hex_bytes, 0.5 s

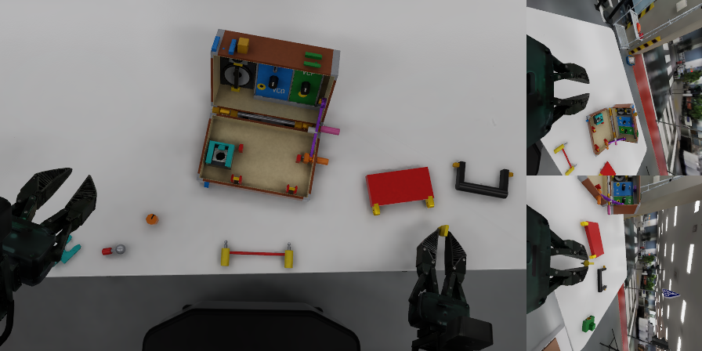R 332 806 32, 24 33 91, 97 0 -26, 17. L -255 644 107, 21 66 72, 94 7 -33, 27. Camera 843, 2 98 17, 100 -2 0

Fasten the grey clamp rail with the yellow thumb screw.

9BC6E07D68DE8E7653FFF8969B38B3809947A65B6F
